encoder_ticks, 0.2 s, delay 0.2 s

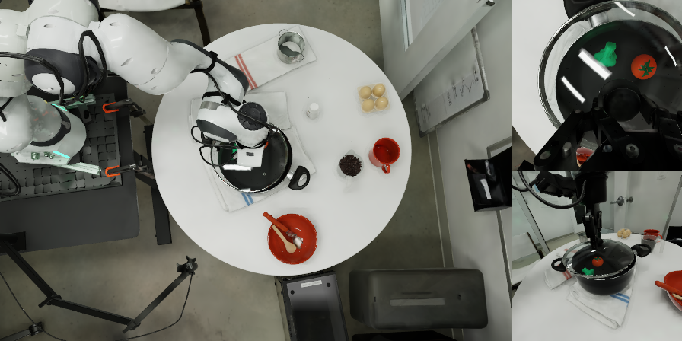R joints 9 33 -20 -119 18 148 32, 560 -119 165, -4 1 -100, 82 57 -3, 47. Camera 536 -423 1444, 3 19 -98, 99 -13 0
2151,2426,1815,694,2256,3731,2412,47

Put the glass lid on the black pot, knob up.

2147,2413,1819,692,2248,3746,2410,7
